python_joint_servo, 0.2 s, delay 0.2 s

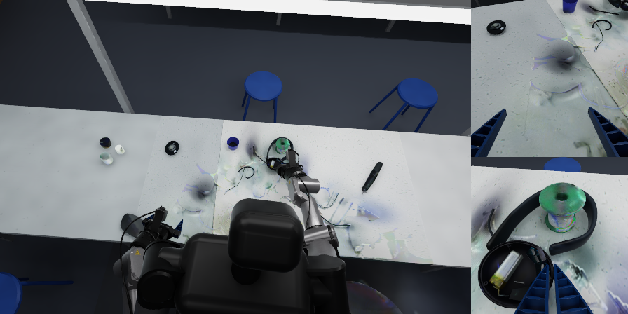R joints -41 -17 11 -48 149 -28 80, 608 -178 47, 72 20 -67, 25 -97 -2, 6. L joints 43 12 21 -128 -106 -46 -33, 245 319 129, 79 -21 -57, -25 -97 0, 101. Camera -90 28 1309, 49 3 -87, 10 -99 2
right.servo_j([-0.712, -0.304, 0.189, -0.843, 2.608, -0.497, 1.392])
right.gripper.move(0.006)
left.servo_j([0.757, 0.208, 0.360, -2.236, -1.850, -0.797, -0.574])
left.gripper.move(0.101)

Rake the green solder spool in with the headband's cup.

right.servo_j([-0.451, -0.375, 0.252, -1.153, 2.653, -0.469, 1.462])
right.gripper.move(0.000)
